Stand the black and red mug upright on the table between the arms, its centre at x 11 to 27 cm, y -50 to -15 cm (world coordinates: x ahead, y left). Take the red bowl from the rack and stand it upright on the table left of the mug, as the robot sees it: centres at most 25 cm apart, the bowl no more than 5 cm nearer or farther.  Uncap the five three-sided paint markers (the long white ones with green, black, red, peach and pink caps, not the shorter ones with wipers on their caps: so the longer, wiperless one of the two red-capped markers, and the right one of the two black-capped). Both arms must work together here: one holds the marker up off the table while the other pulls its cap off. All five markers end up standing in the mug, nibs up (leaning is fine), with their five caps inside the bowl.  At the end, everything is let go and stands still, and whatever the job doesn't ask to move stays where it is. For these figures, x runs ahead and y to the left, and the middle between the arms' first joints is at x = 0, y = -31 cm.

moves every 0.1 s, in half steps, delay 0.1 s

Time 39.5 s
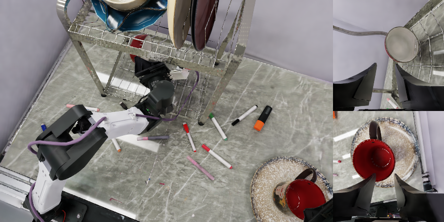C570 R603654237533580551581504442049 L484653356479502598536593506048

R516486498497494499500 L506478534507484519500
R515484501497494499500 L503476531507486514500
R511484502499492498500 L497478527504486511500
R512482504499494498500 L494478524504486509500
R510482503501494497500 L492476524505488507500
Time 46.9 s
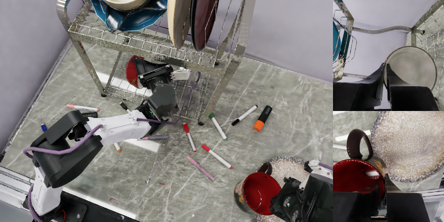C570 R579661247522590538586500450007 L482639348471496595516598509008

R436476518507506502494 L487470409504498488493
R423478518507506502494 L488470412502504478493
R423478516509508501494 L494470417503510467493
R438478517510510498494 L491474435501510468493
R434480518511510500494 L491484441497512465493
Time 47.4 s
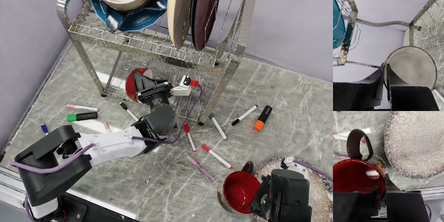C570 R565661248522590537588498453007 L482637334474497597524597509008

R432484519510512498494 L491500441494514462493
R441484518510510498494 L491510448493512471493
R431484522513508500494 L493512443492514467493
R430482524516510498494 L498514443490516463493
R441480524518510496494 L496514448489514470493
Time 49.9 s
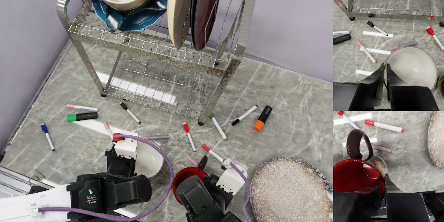C570 R533663252527582550588500453007 L474663281512555583598505483008

L469522475494486489493
L473512485497488493493
L474510486499490496493
L474510488499492498493
L474512486499492498493
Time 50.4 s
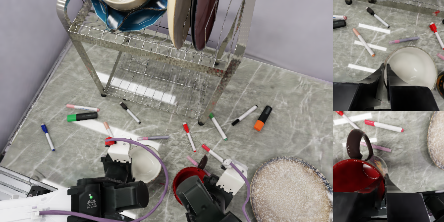C570 R533663252527582550588500453007 L472667277510559580599497490008

L474514486499494498493
L474514486500494500493
L475508490
L477504496
L478500498506498504493
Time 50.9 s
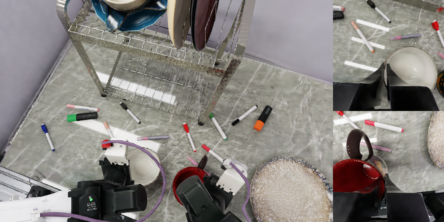C570 R533662252527582550588500453007 L472669275510561578599493493008

L478500500506498504493
L478500500507498506493
L479498501507498506493
L479498501507498506493
L485494506506498504493
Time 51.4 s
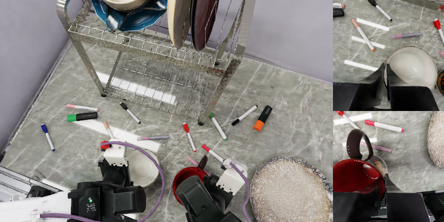C570 R533662252527582550588500453007 L470670274509562578600493493008

L489494506507498502493
L495494508507498502493
L498496505
L500496504
hold
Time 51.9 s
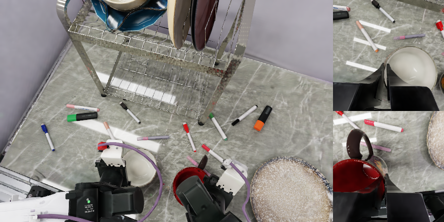C570 R534663252527582550588499453007 L469669275508560580600495494008

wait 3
R502506499500502500494 L504508499498502501493
R502512499500504500494 L504514499497502503493
R502520499500506500494 L506522498
R502524499500508500494 L506528498495504504493
R504526499500508500494 L506532498496504506493
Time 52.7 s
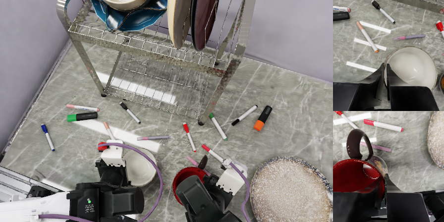C570 R533663252527583549588499452007 L469670275507559580600495494008

R504528499501508502494 L505530496495504504493
R506524498503506501494 L507526497495504504493
R506526498 L505526496494504502493
R509530495 L507528495494504502493
R509528495 L505524496494504502493
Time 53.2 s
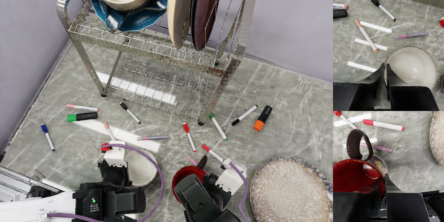C570 R533665252528583549587501450007 L469673275507559580600497494008

R509526495 L505520496495504504493
R507522495 L505514496494504502493
R507520495 L505514496494504502493
R509520495 L503514497494504502493
R509516495 L502514495494504502493
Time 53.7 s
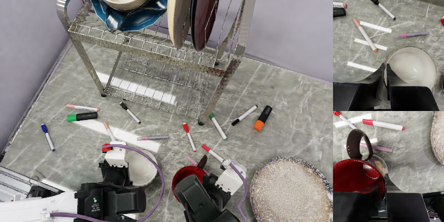C570 R533666252528583549586501449007 L469674275507559580600497493008

R506510498 L500512496494504502493
L502510495
L501506497
L501504497
hold
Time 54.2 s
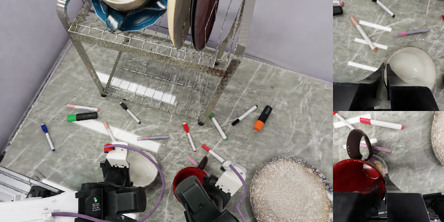C570 R534668252528582549586501449007 L469676275508561579600498491008

hold
hold
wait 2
R501500497497500499522 L498500501500498500520
R501500497497500499522 L498500501500498500520
R501500497497500499519 L498500501500498500518
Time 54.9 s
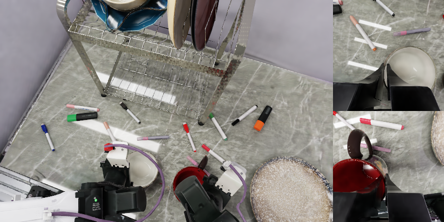C570 R534668252528582550586501449018 L469676275508561579600497491017

R502502493
R502502493
R502502493
R502502493
R498494490 L498482501
